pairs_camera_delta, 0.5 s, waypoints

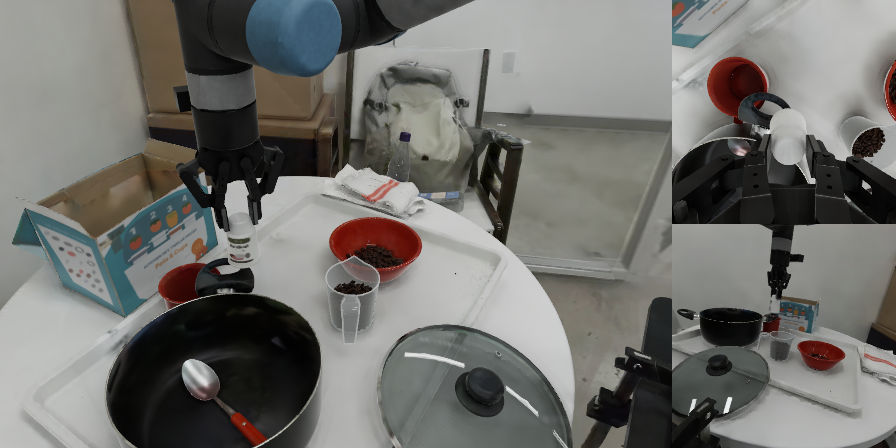R -131 -14 642, 0 84 54, 91 -23 36, 31. Camera 544, 0 -84 -55

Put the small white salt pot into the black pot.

position x=+5 y=+112 z=-175 rotation rx=+0.4 ry=-0.3 rz=+0.3 grip=-31
